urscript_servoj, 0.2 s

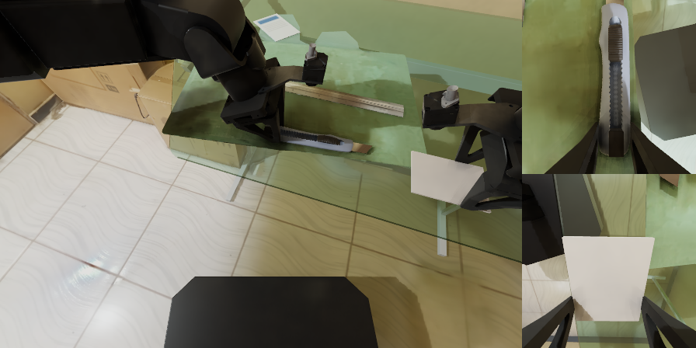R joints -112 63 117 -139 -91 0 78, 353 -229 62, -1 0 -100, 95 -30 -1, 65. L joints 83 -30 -93 103 79 -29 -57, 470 3 18, -9 -44 -89, -98 21 -1, 30. Torso joints 180. Base. Camera 218 26 312, 50 0 -87, 0 -100 0
servoj([-1.9576, 1.1067, 2.0476, -2.4212, -1.5958, -0.0044, 1.3619]) # right
rq_move(90) # right
servoj([1.4474, -0.5292, -1.6250, 1.8033, 1.3777, -0.5008, -0.9933]) # left
rq_move(179) # left
set_torso([0.180])
set_base([0.000, 0.000, 0.0000])

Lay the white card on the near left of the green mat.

rq_move(116) # right
servoj([1.4462, -0.5292, -1.6262, 1.7988, 1.3750, -0.5003, -0.9909]) # left
rq_move(132) # left
